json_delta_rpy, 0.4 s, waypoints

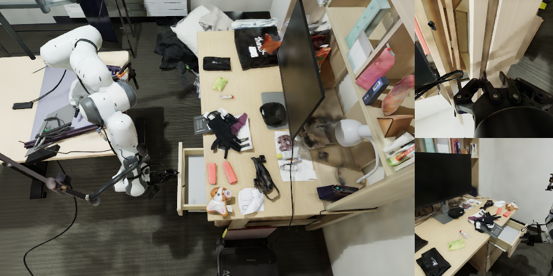R 370 -413 -158, 87 21 -44, -43 -9 -90, 42. Camera 475 -904 1275, 6 44 -90, 99 -10 1

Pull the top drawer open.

{"arm": {"position": {"x": -77.6, "y": 7.7, "z": -26.0}, "rotation": {"roll": -1.7, "pitch": 4.6, "yaw": 0.6}}}
